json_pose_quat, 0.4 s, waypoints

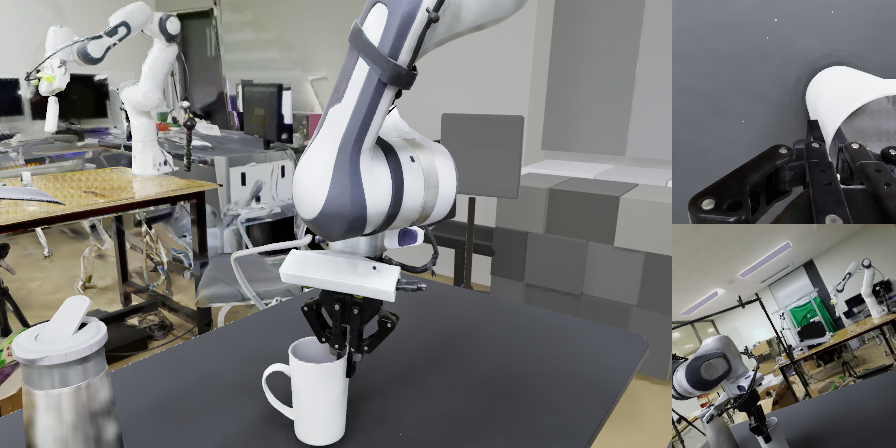R 512 2 113, 5 2 -100, 91 41 5, 6. Camera 64 501 483, 66 -71 -25, -73 -68 0
{"arm": {"position": [0.512, 0.002, 0.113], "rotation": [0.016, 0.545, 0.838, 0.021], "gripper": 0.006}}

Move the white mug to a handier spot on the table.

{"arm": {"position": [0.516, 0.002, 0.111], "rotation": [0.015, 0.542, 0.840, 0.021], "gripper": 0.000}}
